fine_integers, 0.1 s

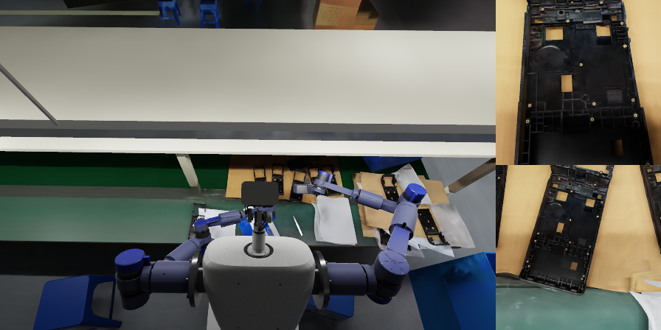R 520 -287 145, 47 0 -88, -1 -100 0, 81. L 557 -55 52, 62 4 -78, 8 -100 0, 82. Camera -94 32 1398, 52 0 -85, 1 -100 0
51975,-28717,14481,-30456,127,-7593,8110,55717,-5453,5180,-29436,-1147,-10290,8198

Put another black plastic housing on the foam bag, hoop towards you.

51964,-28712,14473,-30454,120,-7596,8200,56183,-5314,5046,-29369,-1151,-10352,8200
